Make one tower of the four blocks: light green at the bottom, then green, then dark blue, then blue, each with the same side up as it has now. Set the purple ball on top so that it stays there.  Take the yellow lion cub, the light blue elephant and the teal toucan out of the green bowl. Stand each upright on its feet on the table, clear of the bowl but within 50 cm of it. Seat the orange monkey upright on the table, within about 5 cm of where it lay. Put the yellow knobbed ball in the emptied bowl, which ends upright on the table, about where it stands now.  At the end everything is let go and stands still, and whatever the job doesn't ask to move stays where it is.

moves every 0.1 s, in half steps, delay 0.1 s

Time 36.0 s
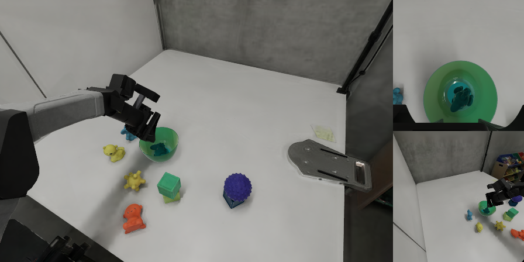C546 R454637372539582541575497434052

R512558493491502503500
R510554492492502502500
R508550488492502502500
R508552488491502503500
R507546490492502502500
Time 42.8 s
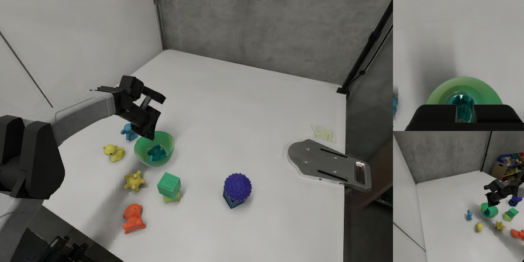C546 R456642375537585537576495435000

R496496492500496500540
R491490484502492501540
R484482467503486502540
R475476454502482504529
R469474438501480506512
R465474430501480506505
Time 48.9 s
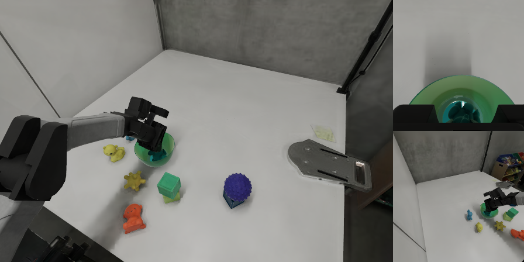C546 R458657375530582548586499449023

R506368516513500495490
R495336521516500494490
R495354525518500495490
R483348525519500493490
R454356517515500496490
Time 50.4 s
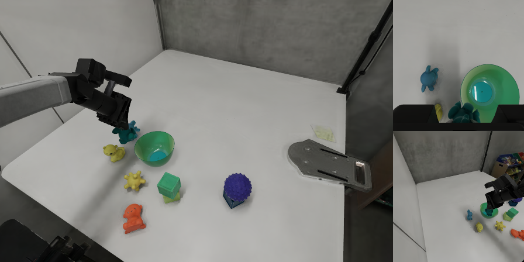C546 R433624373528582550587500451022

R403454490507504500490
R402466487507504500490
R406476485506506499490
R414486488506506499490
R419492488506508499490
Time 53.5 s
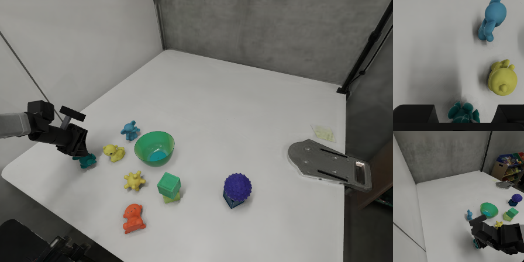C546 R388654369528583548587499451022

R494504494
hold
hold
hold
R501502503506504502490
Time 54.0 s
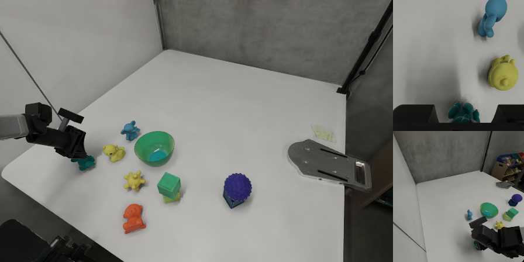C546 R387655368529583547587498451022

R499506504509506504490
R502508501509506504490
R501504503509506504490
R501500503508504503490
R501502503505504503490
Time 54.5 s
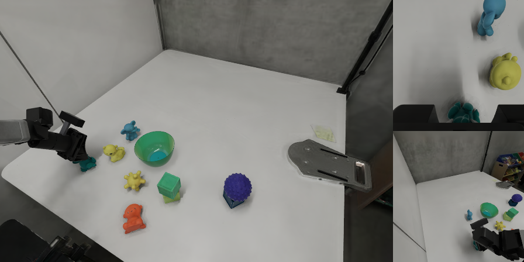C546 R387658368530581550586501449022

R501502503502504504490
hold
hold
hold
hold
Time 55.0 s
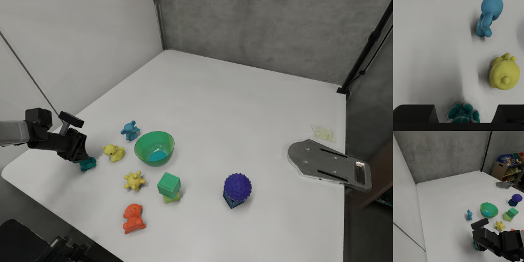C546 R388658368531580551585501447022

hold
R496502502
R494502501
R494502501
R496502502
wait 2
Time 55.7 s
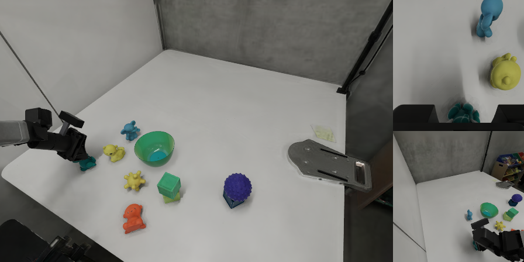C546 R387657369530580552584503447022

hold
R498502499499498502530
R499502497499498502530
R501502498500498500521
R507498500
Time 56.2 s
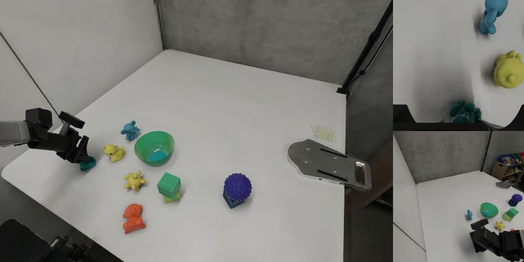C546 R386658369527581552585505448052

R508498498
R509498497
R508498498
R507496500
R508494503
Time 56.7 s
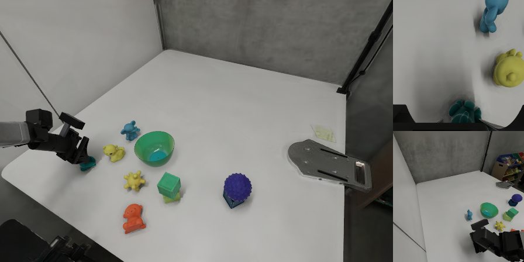C546 R386659368527581551585505448052

R505494503
R503494502
R503494502
R502494501
R501494503
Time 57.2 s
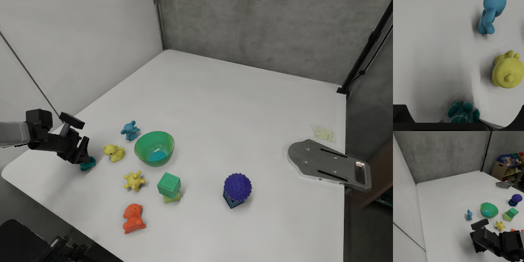C546 R387659368529581552585503447052

R501496503
R499494502
R499494502
R501496503
R501496503
R499496502
R499496502
R494482494500500500513
R489468488502500501513
R490450479507498500487
R491428477514498500487
R518414491529496496487
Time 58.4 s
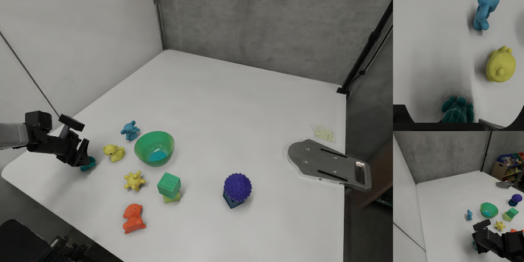C546 R388657364529581551585502447048

R543414498539492493490
R564430495539490488487
R583448491533490484505
R567472487517494485500
R561474488509488480500
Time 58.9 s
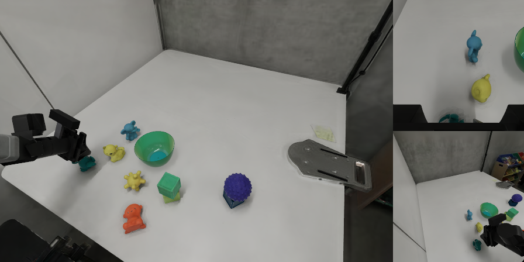C546 R398644365530562573587514453035

R558464500513482477500
R541462504510484482500
R550462508491484484500
R553460514477482487500
R538456526484484492500
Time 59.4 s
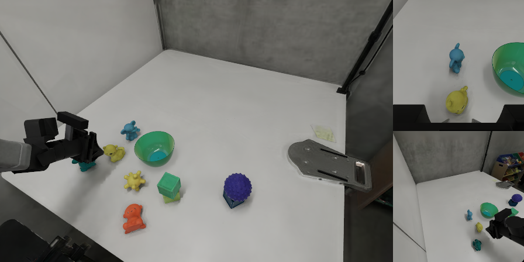C546 R411643362533560573590503457033

R546438543489484495500
R551442539480482494500
R534450535488484497500
R541460540488486497500
R538482526477486499500
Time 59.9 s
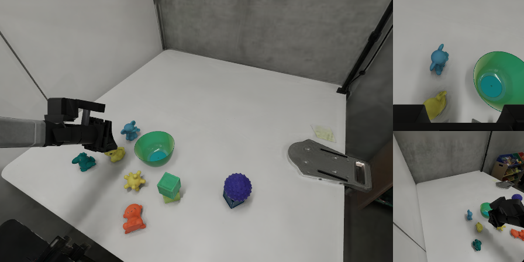C546 R424637364533570563592491462033

R535494526477486499500
R535510531486488500500
R525522527487490501500
R516526523489490502500
R511522522492492502500
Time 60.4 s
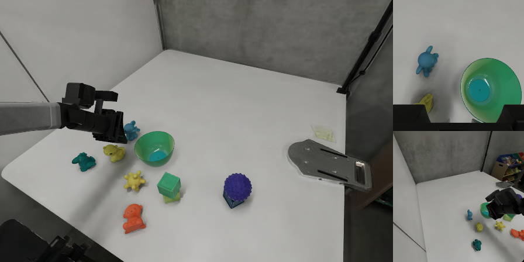C546 R432635366532577555593484468033

R505514521496494502500
R502514523498494503500
R498520521499496504500
R498524521499496504500
R499528519
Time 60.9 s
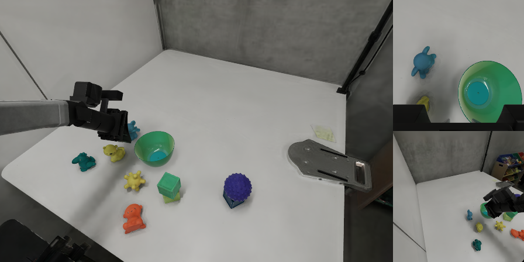C546 R434637368531579553594483470033

R500524522
R498516521
R497510519
R495508518
R494508515
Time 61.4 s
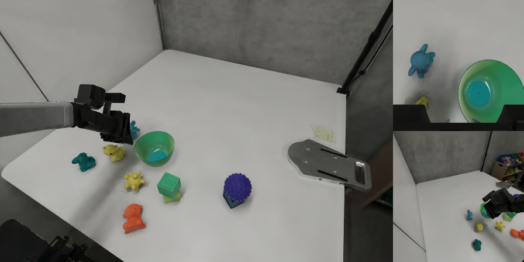C546 R435639369531579552594483470033

R494508515
R495508511
R497506508
R498502503
hold
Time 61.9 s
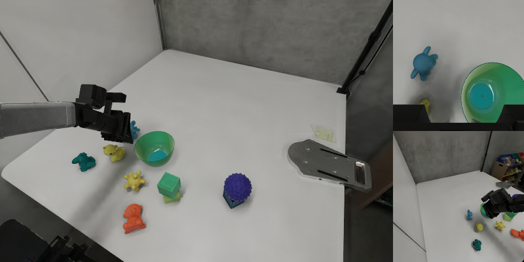C546 R434640371529579553594485471033

hold
hold
R506508506
R508516513
R515532520
R520542523
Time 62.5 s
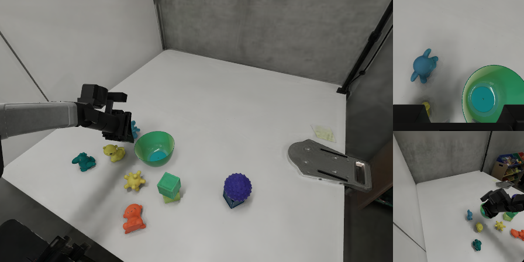C546 R435642373529579554595485471033

R520546523
R519542522
R514532522
R510524521
R507518514
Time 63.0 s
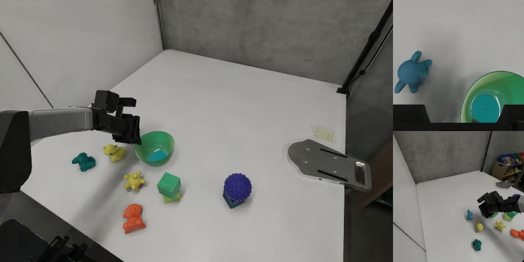C546 R439650378529580553594485471033

R506514509
R505510503498500499493
R503506502499500497493
R501504498498500499487
R501502498498500499487
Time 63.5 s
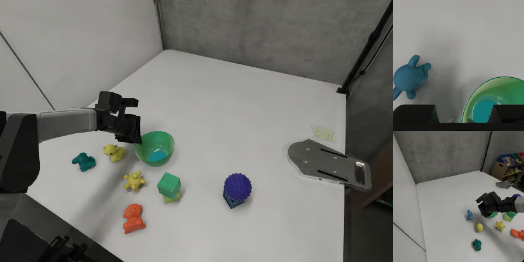C546 R440652380529579554595485471022

R501504498498500499493
R499504497498500499495
R501506496498500499492
R501504496498502499495
R501504496
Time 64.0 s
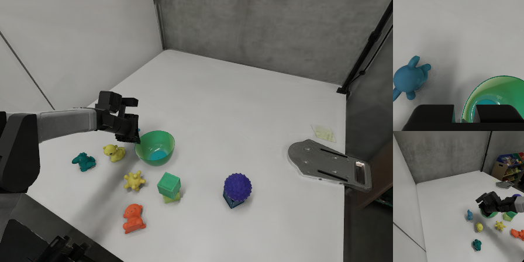C546 R440652380529579554595484472002

R501504496
R499504497
R502468504506502499498
R504432512511502498498
R505420518511492498498
R508406524509484497498
R513406535509476497498
R516410547511470498498
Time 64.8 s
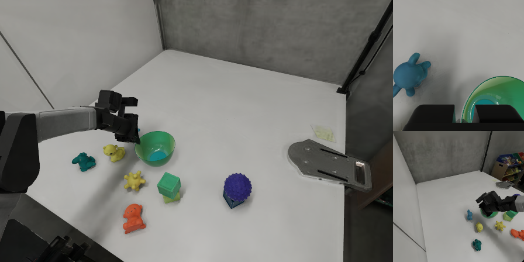C546 R440651379528580552595483475001

R514436543513476499498
R508472527508482498498
R499506509503488499498
R496518507500492500498
R496514502500494500498
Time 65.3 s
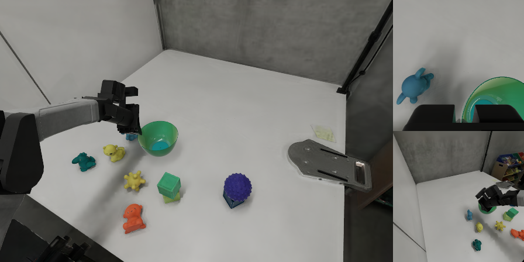C546 R442645384523578558597483484001

R496512502
R498506503
R496508502500496500498
R495516497
R496522495
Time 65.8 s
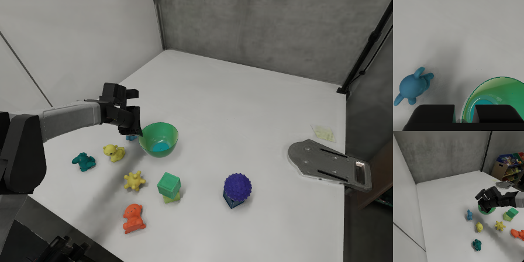C546 R442647385523578558597483485001

R495516497
R496506499
R497504498
R497504498
R495504497
R495504497
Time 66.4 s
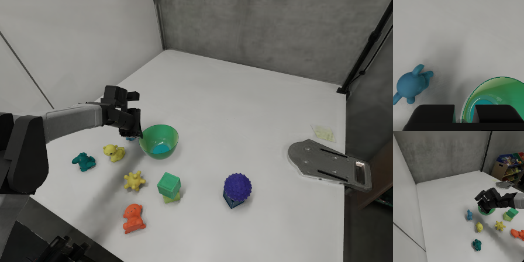C546 R442649384523579558597483485001

R495504497
R497500498
R497496501
hold
R500496500
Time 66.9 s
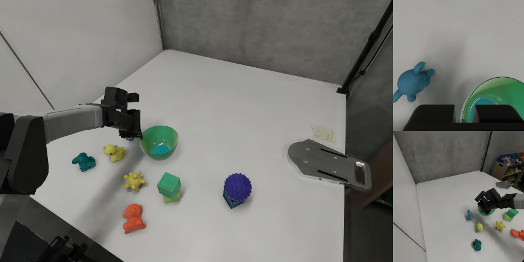C546 R442650384522579557598483486001

R499494502
R501492503
R501492503
R499496504505498496498
R499498504510496492498
R497502501508496491498
R498496496507496490498
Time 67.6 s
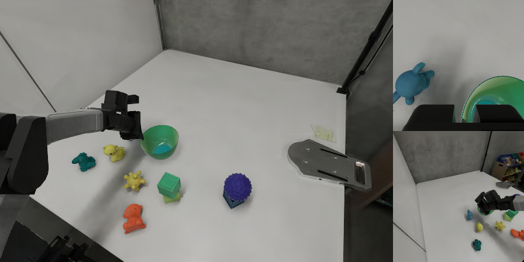C546 R442652385522576561598482487002

R501500496503498492498
R498504492
R498502492
R498502492
R498500492
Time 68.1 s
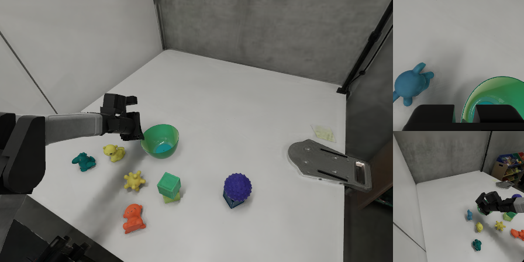C546 R443653385523573564597479488002

R498502492
R498502492
R498502492
R498500492
R497500493
R498500496
hold
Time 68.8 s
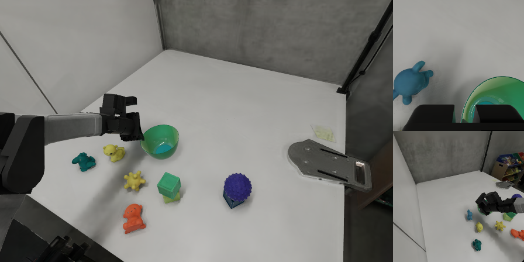C546 R443653385524573563597478488002

hold
hold
hold
hold
hold
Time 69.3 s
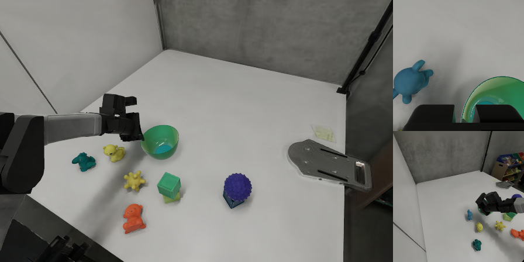C546 R443653384525574563597478488002

R497498501500500500523
R497498501500500500523
R499498502502500501518
R500490510
R499490512
R500490510
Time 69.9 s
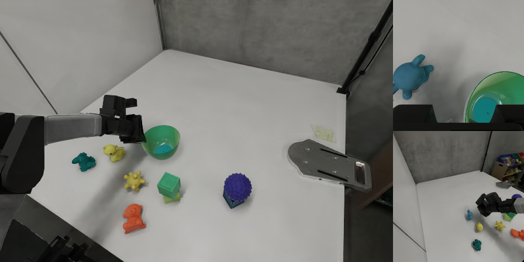C546 R442654383524575561597478488024

R502490508
R500492507
R499494504
R499494504
R499494504
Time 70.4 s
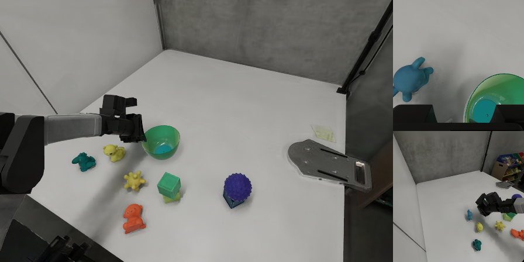C546 R443653384524574562597478488024

R501496503
R501496503
R501496503
R501496503
R501496503
R501496503
R501496503
R501496503
R501496503
R501496503
R502474508503500499509
R503452514506500499509
R500434507503500499540
R502418501503498499539
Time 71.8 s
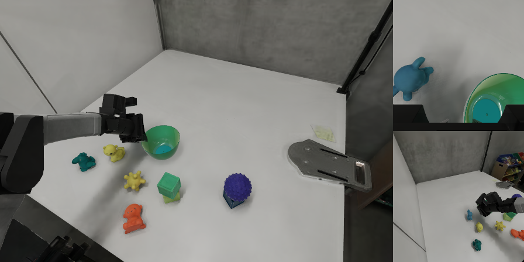C546 R443652383524575561597478488041

R498426477497494501527
R496444452492492502505
R497472423482488502500
R495500405474486502500
R496518398472486503500
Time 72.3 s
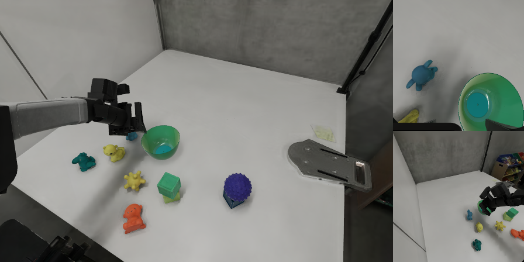C546 R440637377521577560597479492074

R502520397472486503500
R505514400474486502500
R507508404477486502500
R506510402477486502500
R504512401476486503500
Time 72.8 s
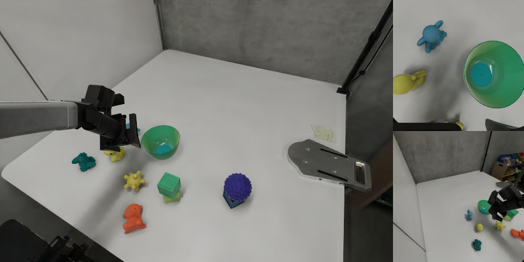C546 R439637359515586549598481503074

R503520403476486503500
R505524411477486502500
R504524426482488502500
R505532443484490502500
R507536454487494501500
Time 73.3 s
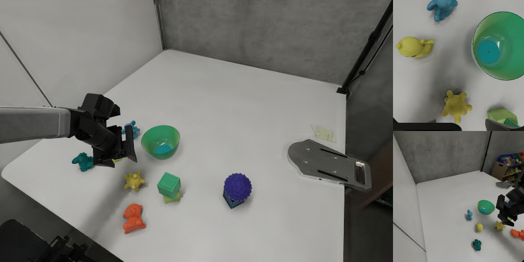C546 R438638345511591540598483512074

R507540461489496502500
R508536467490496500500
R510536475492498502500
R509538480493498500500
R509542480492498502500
